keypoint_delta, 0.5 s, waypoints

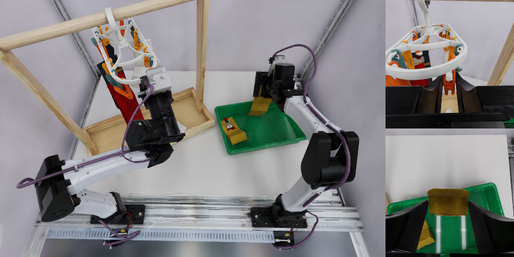R 303 681 603, 3 56 83, 100 0 -3, 76. L -124 430 425, -32 -26 91, 95 -2 32, 19. Camera 864, -1 86 52, 100 1 0

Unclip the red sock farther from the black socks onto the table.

R500500500505500500495500500 L503495504497498497508495501
